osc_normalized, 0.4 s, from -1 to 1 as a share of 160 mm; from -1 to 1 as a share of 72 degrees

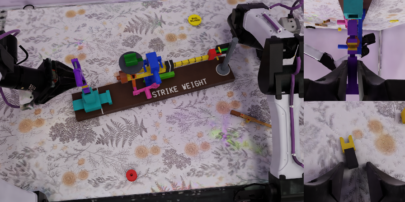R 459 -442 19, -10 -92 -37, -100 9 4, 38. L 326 191 170, 14 -69 -71, 98 20 -1, 14. Camera -47 19 813, 42 -2 -91, -7 -100 -1

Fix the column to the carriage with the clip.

[-0.001, -0.056, -0.025, 0.002, 0.002, 0.001, 0.10, 0.000, 0.000, 0.000, 0.000, 0.000, 0.000, 1.00]
